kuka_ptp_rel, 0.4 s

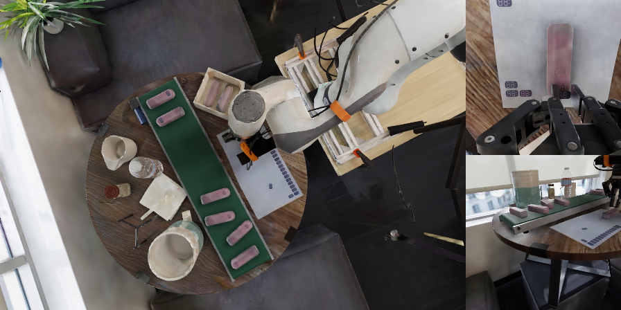R joints -5 -22 3 -144 1 124 86, 421 -18 46, 1 1 -100, 100 3 1, 16. Camera 510 96 963, -3 -7 -100, -89 45 0

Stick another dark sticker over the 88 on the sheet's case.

PTP_REL {A1 0.06, A2 -0.03, A3 0.00, A4 -0.08, A5 -0.05, A6 0.02, A7 0.07}
GRIP(0.0)
